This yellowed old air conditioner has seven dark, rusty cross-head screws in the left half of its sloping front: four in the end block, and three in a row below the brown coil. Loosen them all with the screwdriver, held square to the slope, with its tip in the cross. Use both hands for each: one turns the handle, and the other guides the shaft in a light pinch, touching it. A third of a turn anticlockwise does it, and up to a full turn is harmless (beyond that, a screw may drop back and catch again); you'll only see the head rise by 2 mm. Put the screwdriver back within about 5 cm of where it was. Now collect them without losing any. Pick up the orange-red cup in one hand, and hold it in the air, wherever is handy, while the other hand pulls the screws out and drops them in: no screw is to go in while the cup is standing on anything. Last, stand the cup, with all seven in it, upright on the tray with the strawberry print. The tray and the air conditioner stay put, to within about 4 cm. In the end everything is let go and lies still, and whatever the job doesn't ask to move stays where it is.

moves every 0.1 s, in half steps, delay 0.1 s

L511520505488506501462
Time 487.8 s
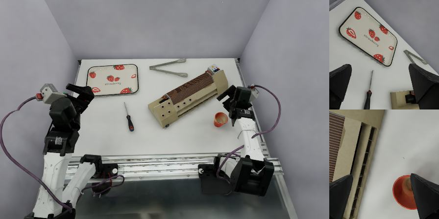C560 R588696377524561575571541443087 L416656362473523594570438535087

L520538509478510501462
L541572521459520503472
L560592532444530503500
L577604538435536503500
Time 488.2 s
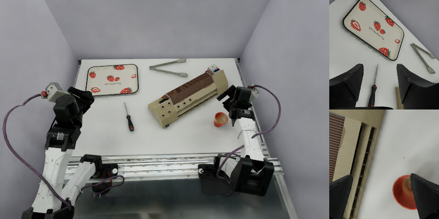C560 R588696377524561575571541443087 L419664364476535591572444541049

L585604539432538504500
L589606528431538506500
L588606519431538506500
L586606504433536507500
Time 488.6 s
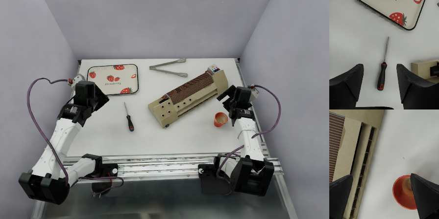C560 R588696377524561575571541443087 L429681371488564576580461546049

L583606492433536507500
L580604480432536508500
L578606470430534509500
L568596472438530511500
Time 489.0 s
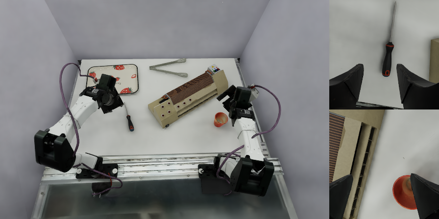C560 R588696377524561575571541443087 L443701372495588548588482543049

L560586475448526511500
L543558487467520509500
L533536500481514507500
L518510504492510503500
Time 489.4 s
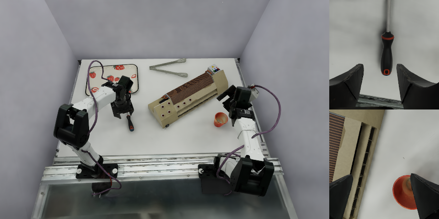C560 R588696377524561575571541443087 L453720369493598519594501534049

L511494505497506501500
L506488501
L504488500
L504488500
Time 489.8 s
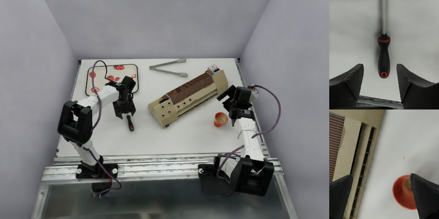C560 R588696377524561575571541443087 L454721370492598517595502533049

L503488499
L503490497
L503496495
L499500493
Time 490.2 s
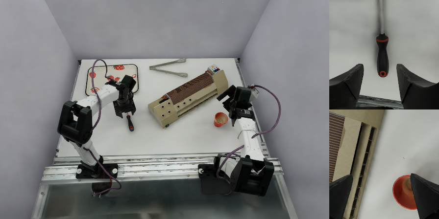C560 R588696377524561575571541443087 L455720371493598518595501532049

hold
hold
hold
hold
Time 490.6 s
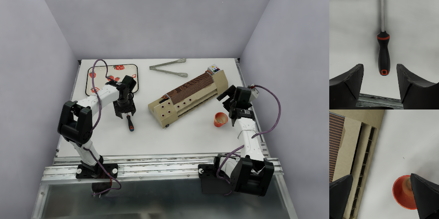C560 R588696377524561575571541443087 L454720370492598517595503530049

hold
L505506518506500496500
L512512532511500494500
L514526542514500493494
L515540544513500495494
L508550530508498497495
L501556512503498499500
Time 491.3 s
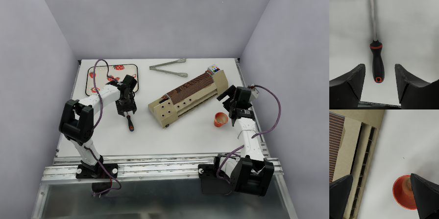C560 R588696377524561575571541443087 L457722374494598522595499530043

L495556497497498501500
L494550495
L493544492497498501500
L492540490497498501500
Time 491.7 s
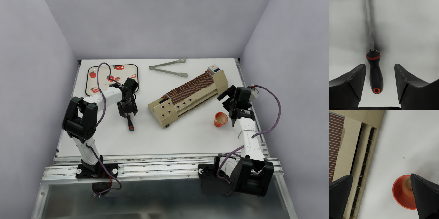C560 R588696377524561575571541443087 L457728375494598521595500530043

L489534486495498502500
L490530484494498504500
L491524487495498502500
L490520489
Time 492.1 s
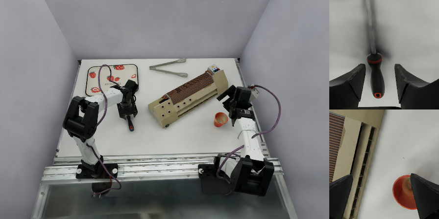C560 R588696377524561575571541443087 L456731373493598519595501530043

L492518490
L491516491
L491516491
L491516491
L493514492
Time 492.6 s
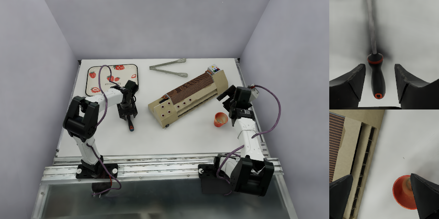C560 R588696377524561575571541443087 L456732373493598518595501530043

L495508497
L497504503
hold
hold
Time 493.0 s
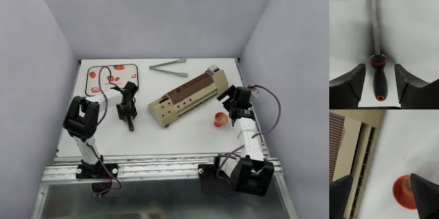C560 R588696377524561575571541443087 L455733372493598517595502530043

hold
hold
hold
L501500498500500500460
L501500498500500500460
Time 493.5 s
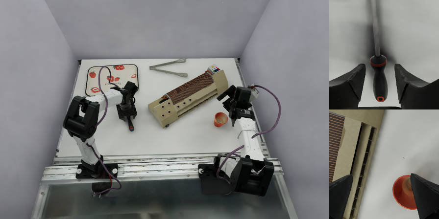C560 R588696377524561575571541443087 L455734372493598518595502530036

L501500498500500500472
L501500498500500500477
L501500498500500500477
L501500498500500500477
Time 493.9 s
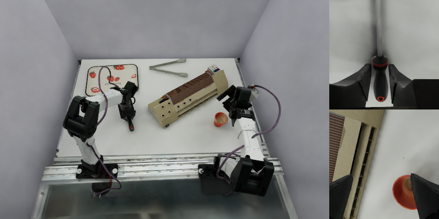C560 R588696377524561575571541443087 L455734372493598517595502530024

R500500500500500500463
R500500500500500500463
R500500500500500500474
hold
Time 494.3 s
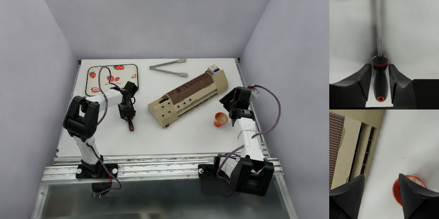C560 R588696377524561575571541443051 L455734372493598518595502530024

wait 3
L493494486494500504490
L488488474489500506490
L482470463483500508490
L477452454481502509490
L474422451478502510490
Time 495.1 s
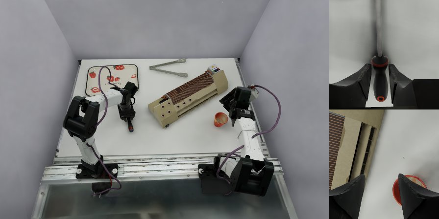C560 R588696377524561575571541443051 L454734370491599514595505530024

L476394456481502507490
R496502498498502504500 L485358465487500500490
R495504496499504506500 L489340462487496494490
R473502487497512525500 L537336486499478469490
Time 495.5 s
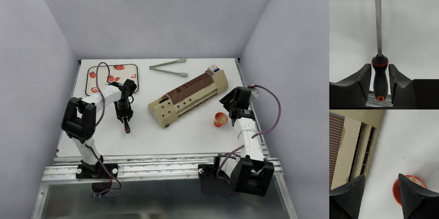C560 R588696377524561575571541443051 L452726365487599505595511529024

R448500478495520544500 L581340511505460445490
R413478469496526562500 L630350543513448424490
R389452464500530572500 L664356565516442413490
R375416460505528575500 L675370565513448414490
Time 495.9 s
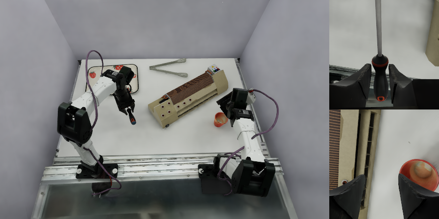C560 R582698374520567571561548437051 L460705367504600507591493540024

R374396457508526574500 L680380563511456419490
R384394442503524574500 L687390549507468424490
R389400431497522573500 L691396540501474426490
R401406414489522576500 L691398526497480426490
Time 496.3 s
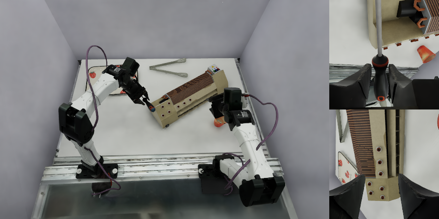C560 R560684367500568573534569436051 L485691376537591518570460559024

R410408403484522577500 L689394519494482427490
R427406405490512566500 L689388506492488426490
R437404412495502555500 L688382494490492427490
R454412437506492534500 L667398478489500438490
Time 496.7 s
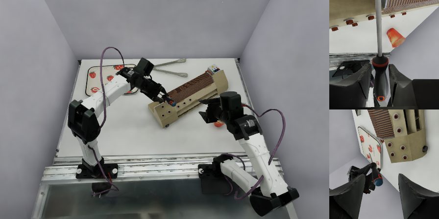C560 R545669354479566572508575434051 L510685376557580517553448567024

R465420462517484516500 L646412466492506450490
R482448483515490507500 L602438466497512468490
R494464493512494503500 L567456469505514480490
R501470498510498502500 L540456485508512484490
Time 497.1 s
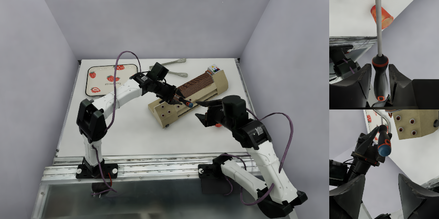C560 R540661347468561573505578437051 L528682370568572510547446570024

R502472501508500502500 L528450497509508484490
R500472500508500502500 L523448502509506484490
R500474500508500502500 L522448504509506484490
R502476501506500501500 L522448504509506484490
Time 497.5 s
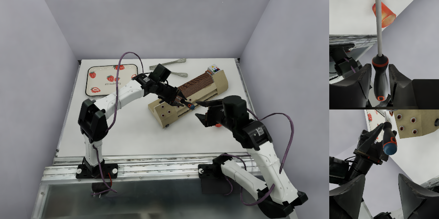C560 R540660347467560573505579438051 L530683368568573509548446570024

R502486501 L522448504509506484490
R502492501 L520454500507506485490
L514468498505506489490
L509484495503504493490
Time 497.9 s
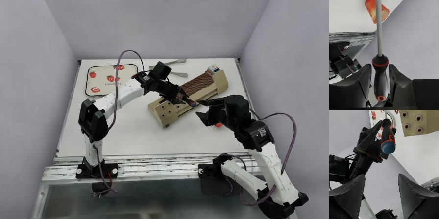C560 R540657347466557575504580440051 L531678369572569510546442568024

L503494497
hold
hold
hold
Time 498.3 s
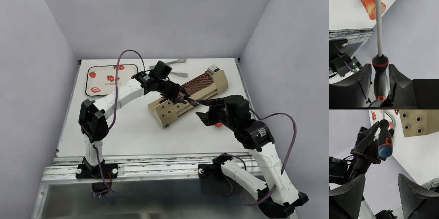C560 R540657347467557575504580440051 L533676369574567510545440566024

L496504498
L496504498
L496504498
L496504498
L496504498
L496502498
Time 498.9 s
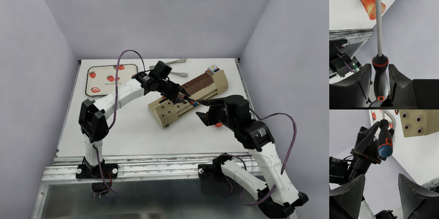C560 R540657347467557575504580440051 L533676369574567510545440566024

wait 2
L497496501
L497496501
L498496499
hold
R496496505504498502500 L497496501
R490494507507496503500 L500494500
R487496514509494504500 L499494502
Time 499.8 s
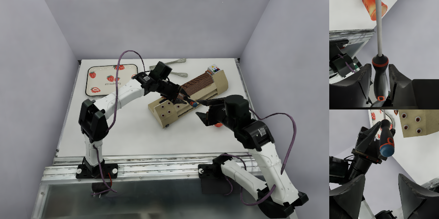C560 R540657347467558575505580440051 L533677369573567510546441567024

R484500521510492507500 L500494500
R487512527508494506500 L500494500
R491526533506498505500 L499494502
R491526538506500505500 L499494502
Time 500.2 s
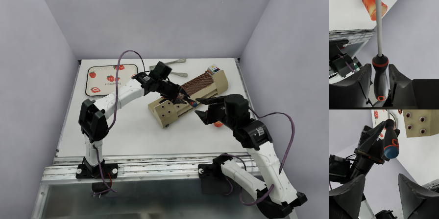C560 R539657349466555576505582443051 L533677369573567510546441567024

R490524541506502505500 L500496500
R485522546508500506500 L499496502
R482524549506500505500 L499496502
R481528546505500504493
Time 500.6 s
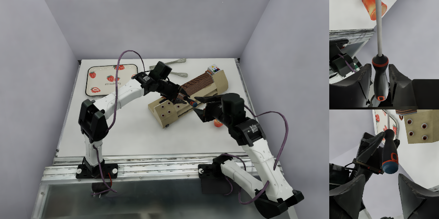C560 R538661354467554577503582444051 L532677369573567510546441566024

R481530542503498503493
R481526535503498503495
R482524534
R486524526503498503500
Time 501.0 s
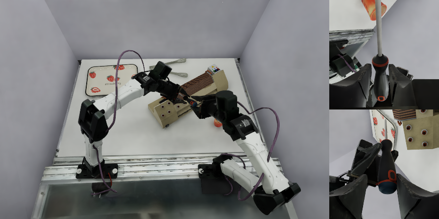C560 R536666360467556576504582442044 L532677369573567510545441566024

R487528523501498503500
R491528514497498501500
R494530508496498500500
R497522503
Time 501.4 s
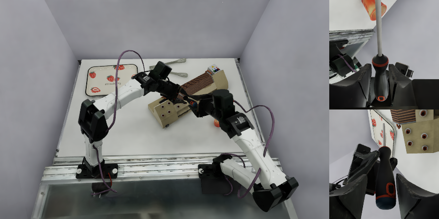C560 R535670362467557576505581441044 L532677369573567510545441566024

R497518501
R498512499
R498512499
R498512499
R498512499
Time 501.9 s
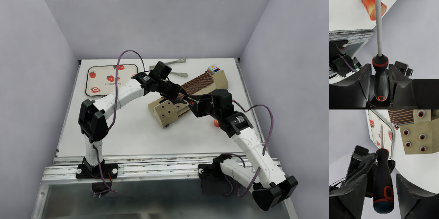C560 R535671363468558575505580440044 L532677369573567510545441566024

R498508499
hold
R499496502
hold
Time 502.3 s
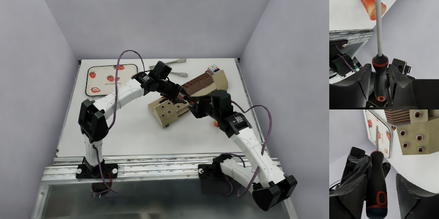C560 R534673363467558574505579440044 L532676369573567510545440566024

hold
hold
hold
R500502500498500499460
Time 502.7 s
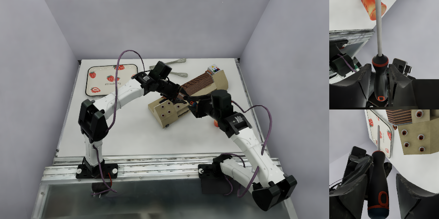C560 R534673363466558574505580440044 L532676369573567510545440566024

R500502500498500499460
R501502498498500499470
R502502496498500499475
R502502496498500499475
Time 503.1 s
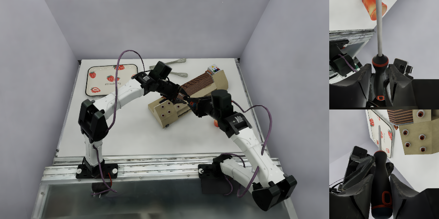C560 R534672363466557575505580441026 L532677369573567510546440566024

R502504496498500499475
R501504498 L502500501498500499519
R502504496 L502500501498500499519
R501504498 L502500501498500499518
L501506498
R497492505 L499512497
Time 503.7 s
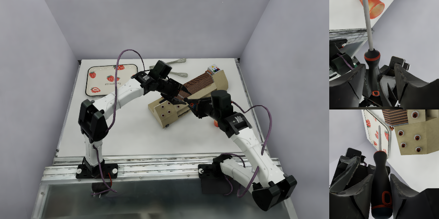C560 R535674362467560573506579439026 L533675369574566510545439565042

R497490505 L499512497
R498490504 L498512499
R498492504 L495512496
R498490504 L494512493496500505500
R497492505 L483510485493502506500
R497492505 L472508480491504509500
R498494504 L452496471489506510500
R499496502 L435484464488508512500
R503526475489476486490 L441458484524522500500
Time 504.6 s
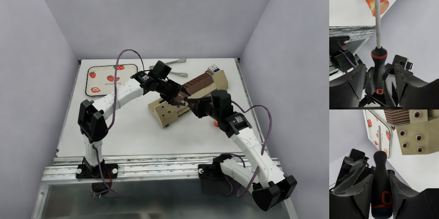C560 R534673363467559574506579439026 L531675366573568507547443567042

R507560446475454469490 L455440506560538488500
R531574424462432463490 L486454525597556481509
R547570407451418464490 L512476536621568481509
R579532453458446481490 L535516543637574484506
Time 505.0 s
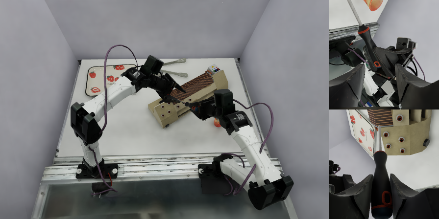C560 R537679360464566566520574436026 L525667366577563509551430551044

R596498492469476495490 L546546548646576488500
R595482524484508501490 L554560556656574491500
R585472539495528502490 L561564563665572490500
R543476522497518503490 L562566566669564492500
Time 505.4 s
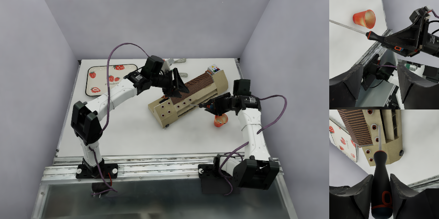C560 R557683364468580551528560425026 L530669372588545517548417473050

R514482504497508503490 L562564562669560492500
R500486496 L557564548661554495500
R497488492 L552562540654548496500
R495488491 L546558534652542495500
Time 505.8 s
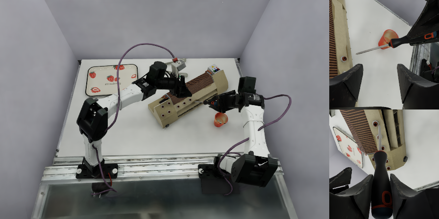C560 R561682367471580553525560424026 L537677379594529517528458414050

R495488491 L543552531652538495500
R495490491 L539540525654532492500
R496496489495502502490 L537530519654528490500
R496502489495500502490 L529548504622522494500
